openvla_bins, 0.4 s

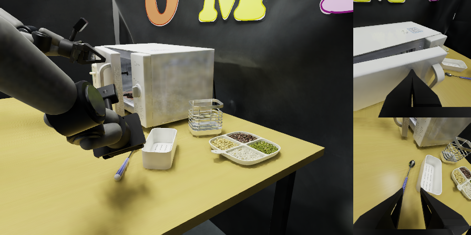R -115 62 596, 3 32 95, 95 -29 7, 39. L -254 -198 888, 94 26 22, 12 33 -93, 0. Camera 332, 0 -94 -33

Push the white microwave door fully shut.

143 111 135 95 113 83 114 150 125 137 127 120 125 0
